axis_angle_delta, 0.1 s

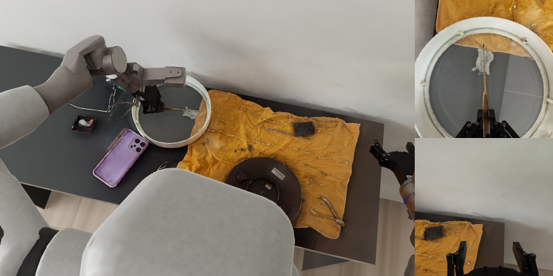R 427 -353 179, 81 14 -57, 16 -99 0, 70. L 449 231 33, 7 -37 -93, -98 -18 0, 8. Camera 19 -18 1023, 35 9 -93, 25 -97 0

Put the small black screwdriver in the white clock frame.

right position: 0.0 0.0 0.0
left position: -0.2 0.0 -0.9; rotation: 0.55 0.61 -0.58 0.3; gripper: 0.0
